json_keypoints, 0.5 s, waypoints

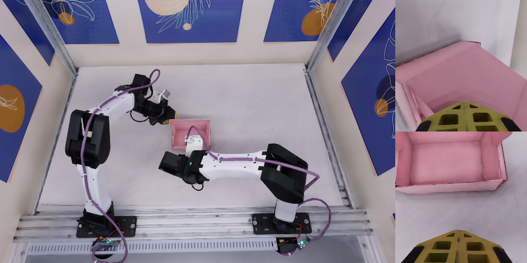R 228 -1 80, 66 -4 -75, -7 -100 0, 0. L 382 70 104, -2 -79 -61, -5 -61 79, 0. Camera -179 -11 955, 51 -1 -86, -2 -100 0
{"right": {"points": [148.6, 4.2, 169.9, 229.0, 8.8, 80.4, 227.6, -11.1, 80.3]}, "left": {"points": [384.7, 165.0, 178.0, 381.9, 64.3, 112.1, 383.0, 76.5, 96.4]}}

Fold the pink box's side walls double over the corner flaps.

{"right": {"points": [147.4, 6.5, 184.9, 232.8, 6.8, 100.0, 230.6, -13.1, 100.1]}, "left": {"points": [386.9, 165.4, 179.1, 385.1, 66.1, 110.9, 386.2, 78.8, 95.5]}}
